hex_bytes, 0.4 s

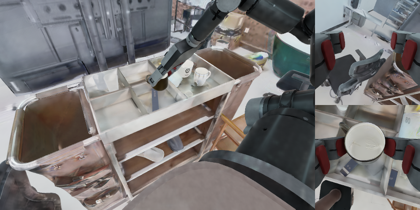R 14 422 600, -38 84 39, 72 1 69, 67. L -593 242 -187, -66 35 66, 58 -33 75, 106. Base. Head -45 45. Camera 952, 0 71 71, 100 -1 0

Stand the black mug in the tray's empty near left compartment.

9F83188E18747E6738D99800800800800800800000800800800800800
